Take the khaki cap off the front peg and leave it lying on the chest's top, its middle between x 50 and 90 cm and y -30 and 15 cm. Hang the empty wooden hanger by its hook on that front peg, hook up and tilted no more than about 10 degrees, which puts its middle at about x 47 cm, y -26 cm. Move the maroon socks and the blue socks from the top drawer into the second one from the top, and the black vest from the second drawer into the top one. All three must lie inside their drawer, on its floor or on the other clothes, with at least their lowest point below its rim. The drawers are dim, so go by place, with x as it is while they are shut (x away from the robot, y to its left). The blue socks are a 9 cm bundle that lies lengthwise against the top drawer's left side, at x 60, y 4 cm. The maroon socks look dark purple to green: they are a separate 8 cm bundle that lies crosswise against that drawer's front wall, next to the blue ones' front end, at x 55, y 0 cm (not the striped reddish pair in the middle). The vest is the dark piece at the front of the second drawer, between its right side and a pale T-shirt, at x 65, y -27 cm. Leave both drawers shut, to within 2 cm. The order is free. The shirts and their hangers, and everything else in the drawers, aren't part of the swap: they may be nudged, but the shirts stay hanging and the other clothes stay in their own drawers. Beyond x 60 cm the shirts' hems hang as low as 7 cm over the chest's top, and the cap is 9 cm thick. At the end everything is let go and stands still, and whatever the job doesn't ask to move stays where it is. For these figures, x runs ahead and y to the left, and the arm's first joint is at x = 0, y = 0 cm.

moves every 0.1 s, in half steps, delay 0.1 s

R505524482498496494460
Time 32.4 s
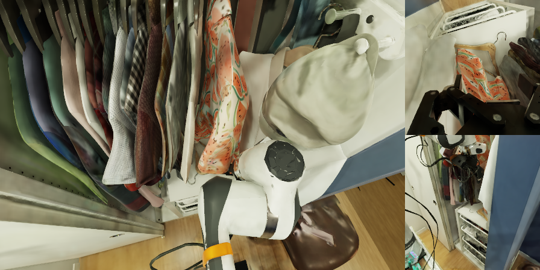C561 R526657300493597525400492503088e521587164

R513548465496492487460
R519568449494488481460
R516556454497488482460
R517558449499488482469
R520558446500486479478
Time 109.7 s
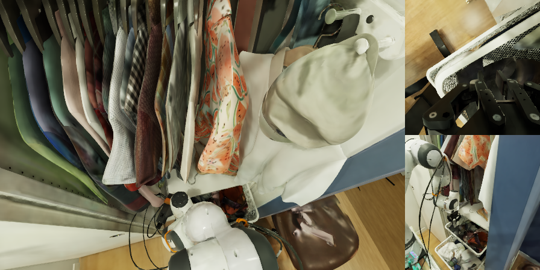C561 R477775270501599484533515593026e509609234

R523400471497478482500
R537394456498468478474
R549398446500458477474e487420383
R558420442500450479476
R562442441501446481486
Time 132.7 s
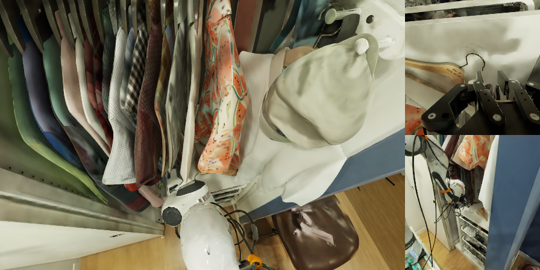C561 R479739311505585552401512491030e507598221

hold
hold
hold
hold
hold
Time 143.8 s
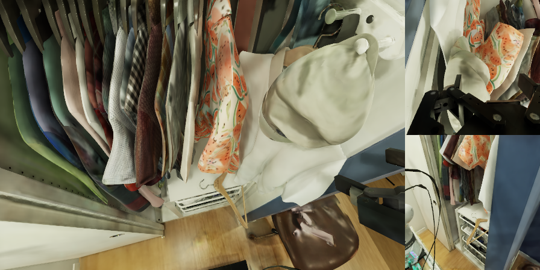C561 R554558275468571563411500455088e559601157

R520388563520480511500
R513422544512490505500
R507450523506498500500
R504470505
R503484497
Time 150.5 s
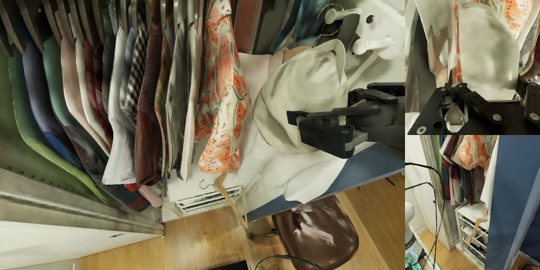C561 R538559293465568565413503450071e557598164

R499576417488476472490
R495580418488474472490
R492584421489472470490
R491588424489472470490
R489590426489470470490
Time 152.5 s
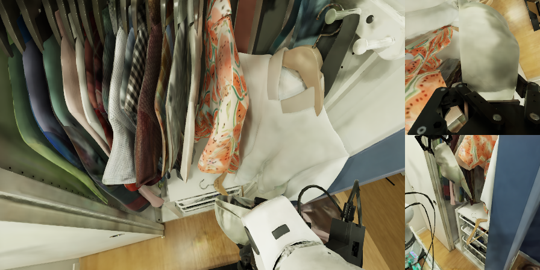C561 R521618256493595531473528408071e567614142

R477580471488468472490
R473580472488466472490e504504501
R478570475488470474490e504502501
R475572478488468472490
R474574481487466470490
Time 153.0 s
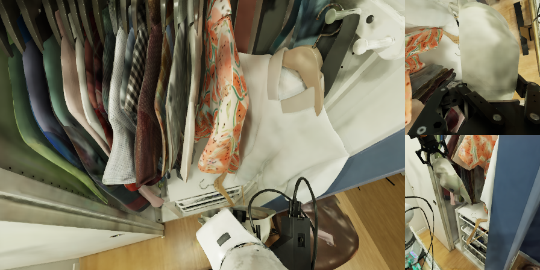C561 R515632252504597526493526404071e567615142

R477562486489470476490
R473568487488470472490
R470570490487468470490
R476558495488472474490
R470562496485472471490
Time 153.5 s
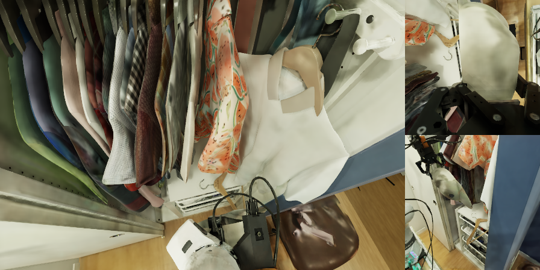C561 R510645249517596522514520403070e568613145

R466566499485470469490
R471552502487474475490
R468558503485472471490
R465564502484470465490
R474548503486476473490
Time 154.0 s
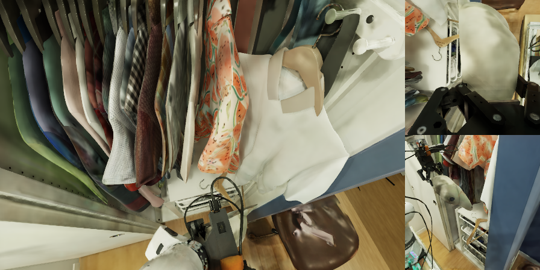C561 R504656248530593520531510406070e565608151

R470554502485474469490
R468558503482472466490
R463566500478468460490e427434556
R460574499477468457490e410428563
R460576499477466455490
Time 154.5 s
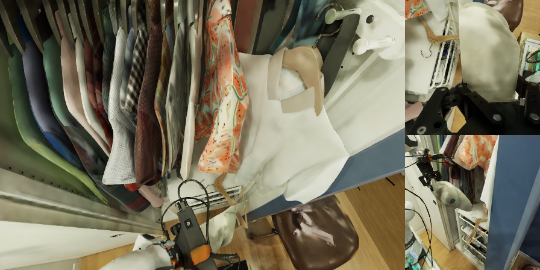C561 R497669247545587519548494412070e557600159

R461574501476466453490
R463572500476466453490
R463572500477466455490
R465572500477466455490
R466572499477466455490
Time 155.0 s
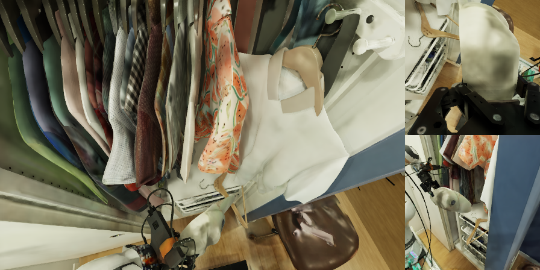C561 R489683245562575522561471426070e540590170

R471572500477466455490
R473572499475466457490
R475574499475464457490
R477574498475464457490
R477574498477464457490
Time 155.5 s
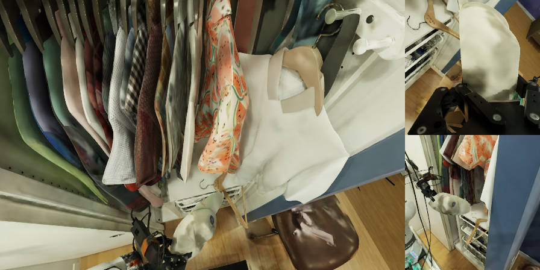C561 R484697244573561530566448446070e520586180

R479574500478464459490
R480574502478464459490
R481574506479464456490
R482574509479464456490
R481574514481464456490
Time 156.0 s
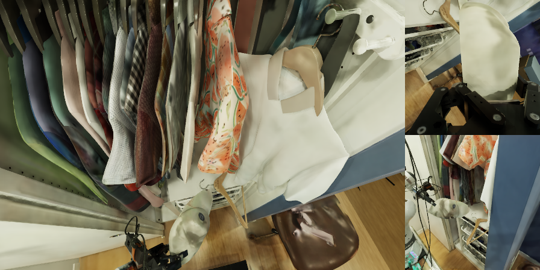C561 R480712243576548544562428470070e500588186

R481572520481466456490
R479570527483466455490
R477568538484466452490
R477568544486466452490
R477566557488468451490
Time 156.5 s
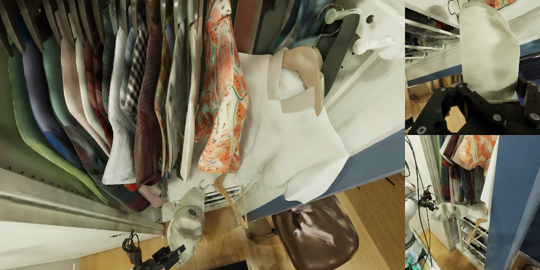C561 R477725246573534559548413491070e480595191

R476566569491468453490
R476560582493470454490
R478554591496470457490
R486538583500478465490e430572539
R488530589503482466490e441570540
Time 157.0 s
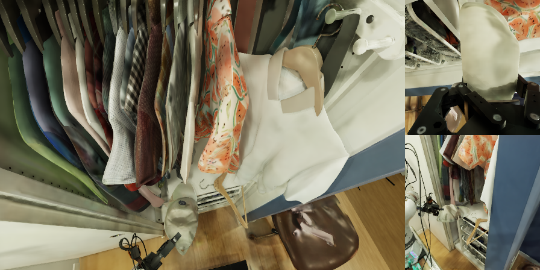C561 R473736258563521575527404504070e464607196

R488524595505482467490
R486516604507482467490
R489514607510482468490
R487512608510482470490
R487510601511484474490
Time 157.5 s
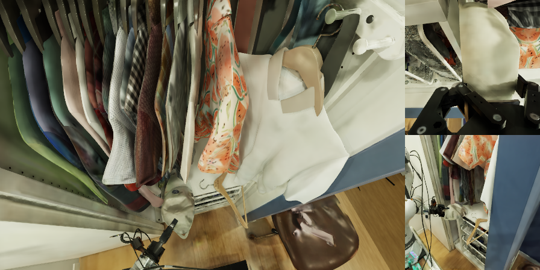C561 R468741273552511585513401505070e456616201

R492506581509490479490
R493502571509492481490
R493500562508492483490
R492498560508494483490
R495498555508496485490
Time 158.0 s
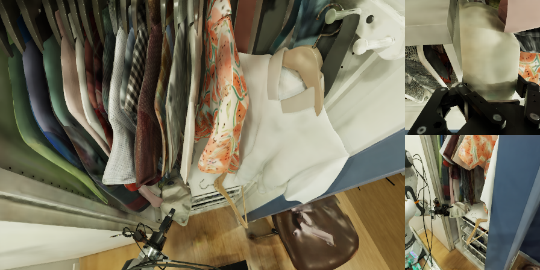C561 R465743283543505590506400503070e452623203

R498496551506498486490
R501496546507500488490
R504498543505502490490
R505498540505504490490
R508500541505504490490
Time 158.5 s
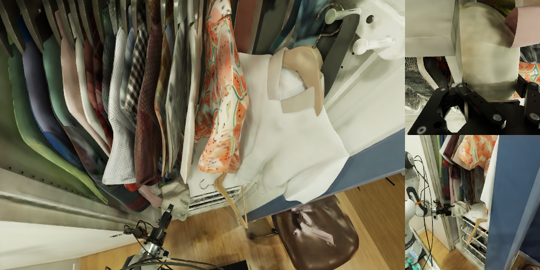C561 R463745287540503592504400502070e451626204

R509500539504506491490
R510498535504506491490
R511496530504506491490
R512496526504506493490
R513494525504506493490
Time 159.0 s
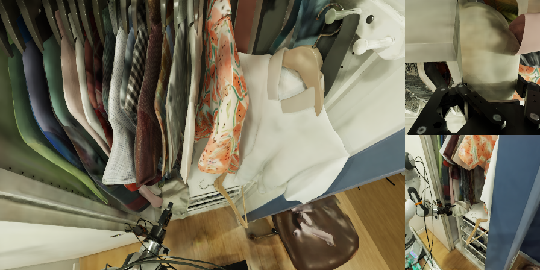C561 R462745289540502592503400501070e450627205

R513494523504506493490
R513494523504506493490
R512494521502506493490
R510496514503504495490
R506496507
